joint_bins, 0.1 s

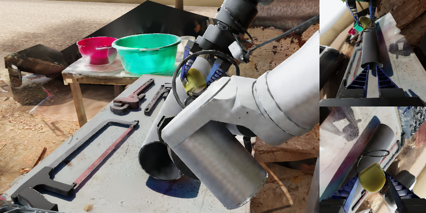R joints -99 -48 88 -128 127 -63 69, 357 31 184, 37 36 -86, 57 65 51, 79. L joints -11 92 -48 -96 1 -48 75, 314 265 140, 34 -84 -43, -87 -10 -49, 23. Camera 154 819 472, 33 -85 -41, -93 -36 0

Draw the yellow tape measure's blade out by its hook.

127 131 128 129 131 126 129 96 124 127 126 129 127 127 124 55
